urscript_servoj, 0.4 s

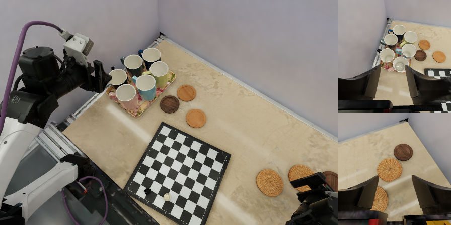R joints -2 96 47 25 19 8, 452 -368 107, 84 -35 -41, -38 -93 1, 87. L joints 25 53 56 -29 12 6, 288 407 277, 89 19 -42, 21 -98 -1, 64. Camera 142 -1 762, 32 27 -91, 62 -78 -1
servoj([-0.0376, 1.6758, 0.8149, 0.4320, 0.3233, 0.1417]) # right
rq_move(3) # right
servoj([0.4375, 0.9166, 0.9854, -0.5094, 0.2018, 0.1126]) # left
rq_move(70) # left

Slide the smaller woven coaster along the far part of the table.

servoj([0.0765, 1.4738, 0.6031, 0.4723, 0.3350, 0.1372]) # right
rq_move(0) # right
rq_move(72) # left
